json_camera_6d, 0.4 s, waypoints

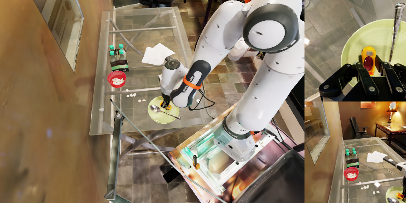R 87 24 1015, 0 54 84, -44 76 -48, 33. Camera 898, 0 -53 -85
{"arm": {"position": [0.087, 0.024, 1.015], "rotation": [0.897, 0.371, -0.239, -0.441, 0.756, -0.484], "gripper": 0.033}}

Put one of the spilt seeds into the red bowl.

{"arm": {"position": [0.081, 0.022, 1.019], "rotation": [0.902, 0.366, -0.231, -0.433, 0.763, -0.480], "gripper": 0.046}}
